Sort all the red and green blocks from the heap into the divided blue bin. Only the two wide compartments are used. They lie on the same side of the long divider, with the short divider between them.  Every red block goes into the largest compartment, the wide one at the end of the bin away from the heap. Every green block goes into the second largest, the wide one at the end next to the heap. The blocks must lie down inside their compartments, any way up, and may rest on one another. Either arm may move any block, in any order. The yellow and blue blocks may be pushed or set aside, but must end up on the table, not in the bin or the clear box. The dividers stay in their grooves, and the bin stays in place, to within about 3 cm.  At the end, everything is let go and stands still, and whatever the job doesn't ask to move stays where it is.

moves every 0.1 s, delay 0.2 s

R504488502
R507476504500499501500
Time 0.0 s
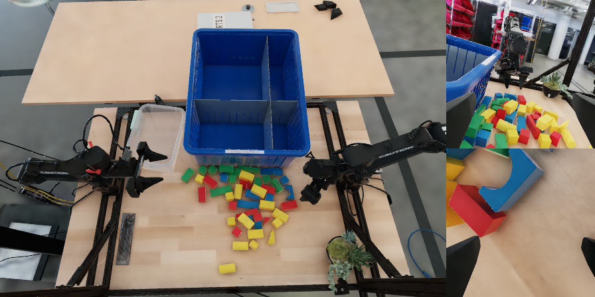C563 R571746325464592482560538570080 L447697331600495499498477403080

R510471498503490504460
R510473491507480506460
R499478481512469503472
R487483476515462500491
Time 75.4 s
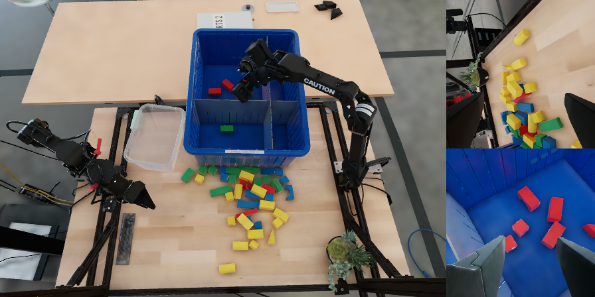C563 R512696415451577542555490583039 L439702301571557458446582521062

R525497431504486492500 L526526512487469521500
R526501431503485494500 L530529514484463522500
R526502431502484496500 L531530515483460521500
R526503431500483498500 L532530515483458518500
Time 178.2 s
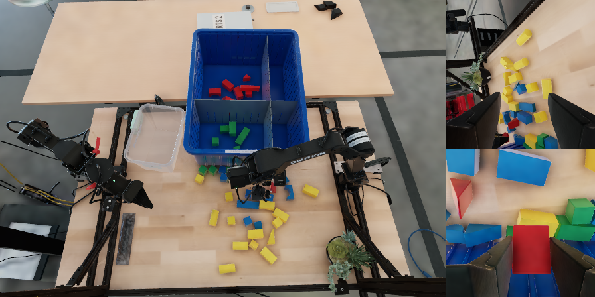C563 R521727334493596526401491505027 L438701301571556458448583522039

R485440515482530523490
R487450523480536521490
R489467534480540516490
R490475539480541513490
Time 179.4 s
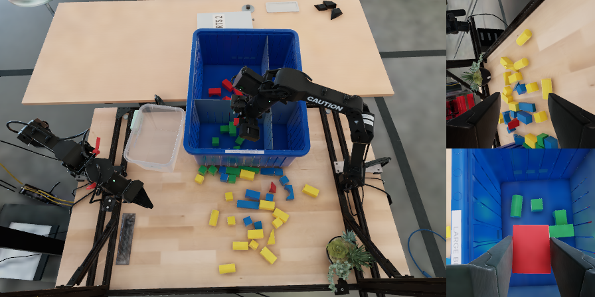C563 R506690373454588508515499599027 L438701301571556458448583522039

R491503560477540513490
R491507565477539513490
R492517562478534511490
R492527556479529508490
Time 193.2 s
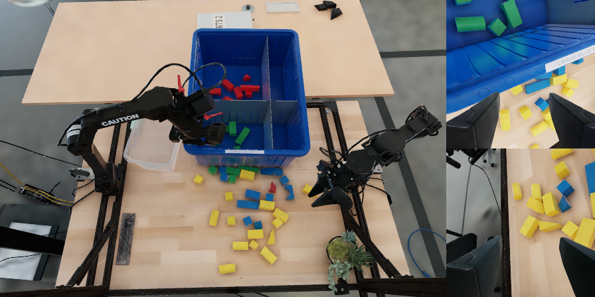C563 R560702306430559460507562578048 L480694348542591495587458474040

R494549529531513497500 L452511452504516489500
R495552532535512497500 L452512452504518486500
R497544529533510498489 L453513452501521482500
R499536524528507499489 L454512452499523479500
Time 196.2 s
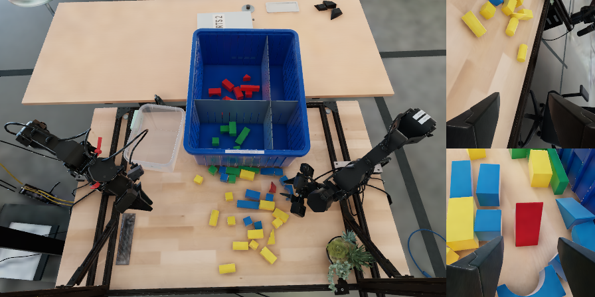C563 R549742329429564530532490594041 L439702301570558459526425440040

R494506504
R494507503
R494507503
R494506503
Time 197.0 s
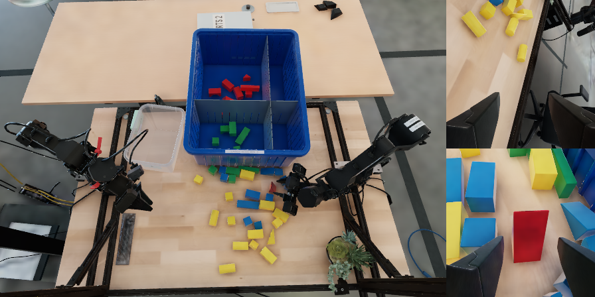C563 R543747332429564531532490594041 L439702301570558459526425440040

R494507504
R493506503
R496503501500500501471
R499501500500500500471
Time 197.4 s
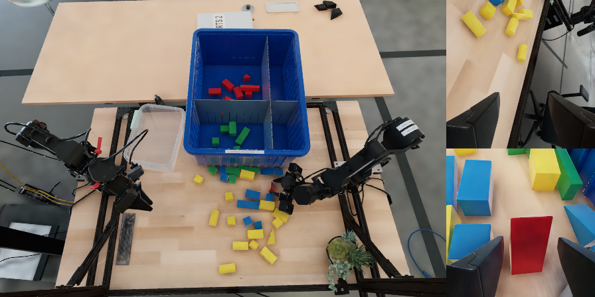C563 R541749333430564531532490594041 L439702301570558459526425440040

R501500500500500500483
R501500500500500500485
R500501500500500500485
R500501500500500500485
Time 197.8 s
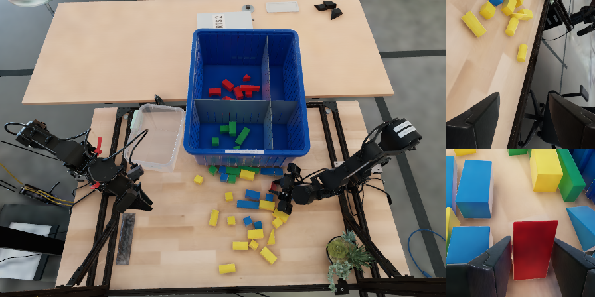C563 R540750333429564531532490594029 L439702301570558459526425440040

hold
hold
hold
hold
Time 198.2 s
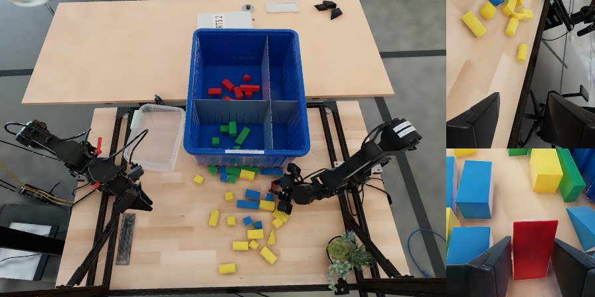C563 R540750333429563531532490594029 L439702301570558459526425440040

hold
R503492499
R505483498
R507470494502501500490
R507460490503502500490
R501448487510503500490
R494441485516505500490
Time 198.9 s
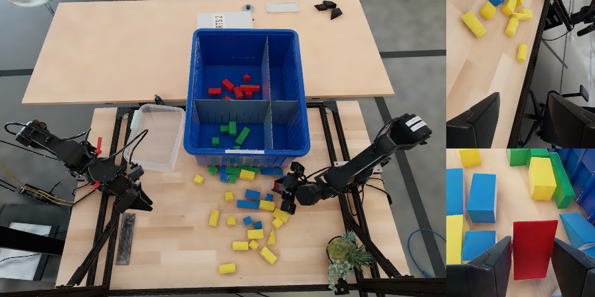C563 R542742331430563532532488594028 L439702301570558459526425440040

R484433494515505498490
R479432502512504495490
R475434516501503494490
R474436525492504495490
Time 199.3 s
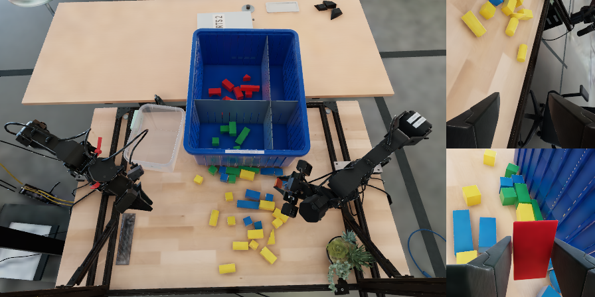C563 R538718328433557547537471588028 L439702301570558459526425440040

R474447539488506496490
R476455547490506497490
R477471559492509496490
R478481564493509496490
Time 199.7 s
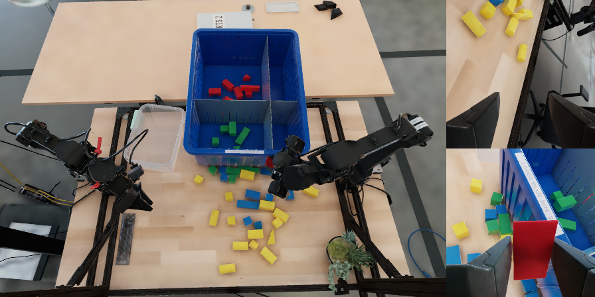C563 R528695339441566546541475588028 L439702301570558459526425440040

R479491568494509496490
R480493569495507497490
R481497570497505499490
R482499570498504500490
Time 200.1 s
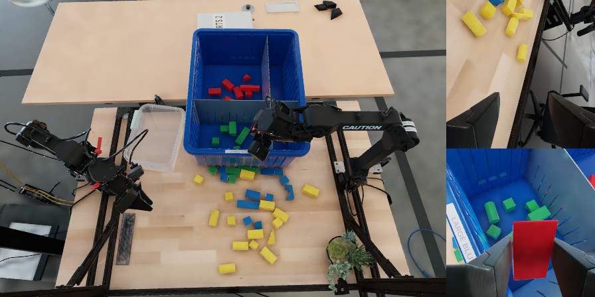C563 R518689365452574546551481584028 L439702301570558459526425440040

R482501571498503502490
R482501571498501504490
R483506570496501507490
R482510568495502509490
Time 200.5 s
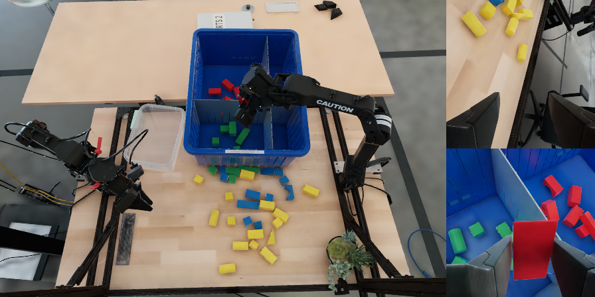C563 R510690393454576546555484582028 L439702301570558459526425440040

R482521565493504511490
R481529562491505512490
R481538558491506512490
R481543554493506511490
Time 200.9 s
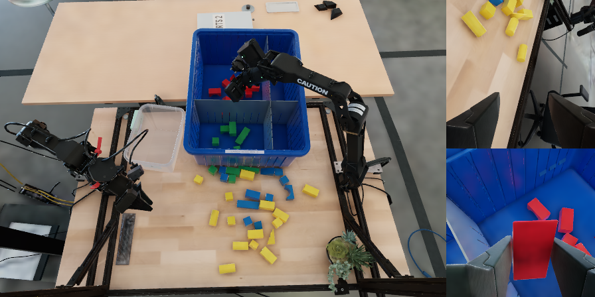C563 R502697420447574541560498580028 L439702301570558459526425440040

R479549543505499501490
R479554535516492492490
R480549521517491490490
R484542515512494492490
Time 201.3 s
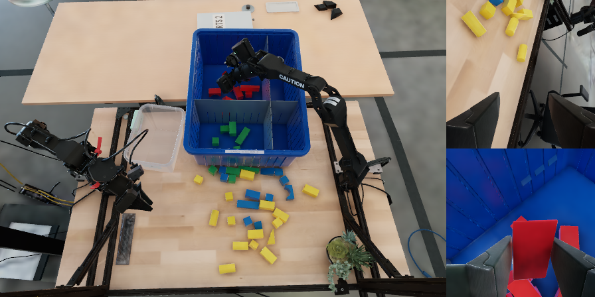C563 R495714438442572539564510576028 L439702301570558459526425440040

R489530509505498496490
R492521507
R496508504501500501514
R498500502501500501514
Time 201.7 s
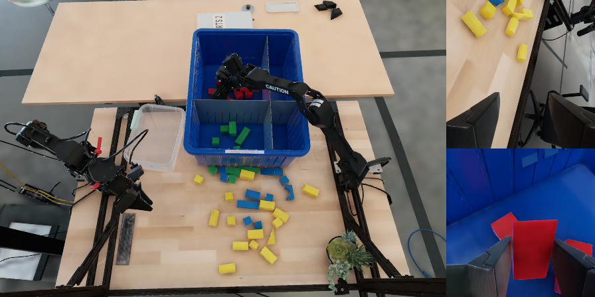C563 R488733444446571546555488583028 L439702301570558459526425440040

R500497501501500500512
R500498500
hold
R500498501
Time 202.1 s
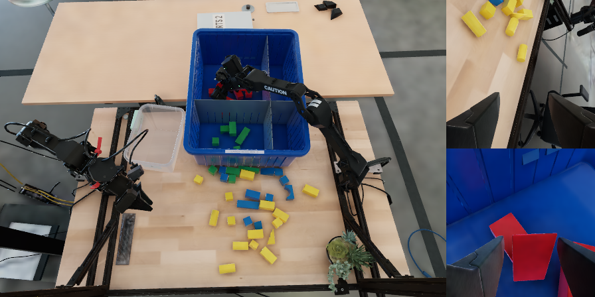C563 R488735445446570546555488583041 L439702301570558459526425440040

hold
hold
hold
hold
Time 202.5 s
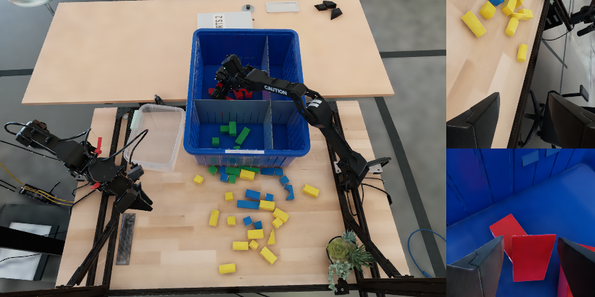C563 R488734445446570547555488583041 L439702301570558459526425440040

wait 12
R507491493
R515481487
R522468486489506509500
R524459488478512518500
R522453482477510516500 L504503504509502498513
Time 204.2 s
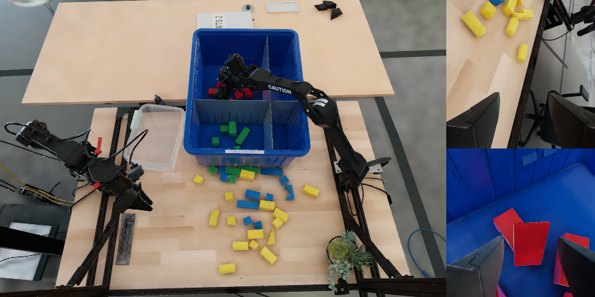C563 R491729442445570546556490582041 L439702301570558459526425440040

R518452474483505510500 L508507507517505496513
R516453458497495499500 L514513512529510495509
R518456449507488491500 L518517516538513495500
R521464441511486487500 L521519518543518496500
